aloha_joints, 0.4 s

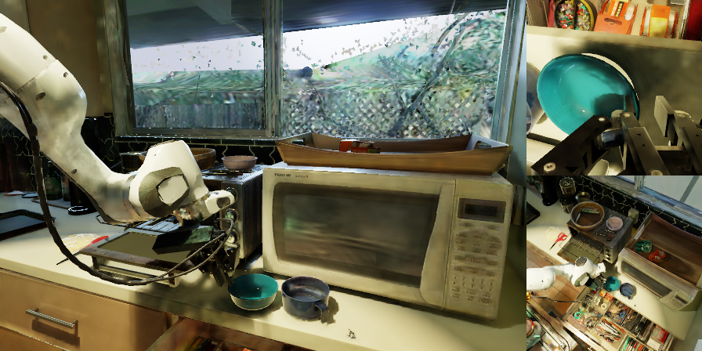R joints -6 11 -10 -127 -17 155 -10, 594 -184 54, 23 -24 -94, -12 96 -27, 26. Camera 25 -605 436, 86 48 -19, 48 -88 -1
[-0.109, 0.193, -0.169, -2.213, -0.301, 2.711, -0.168, 0.30]

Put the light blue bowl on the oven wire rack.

[-0.115, 0.248, -0.169, -2.177, -0.298, 2.732, -0.171, 0.30]
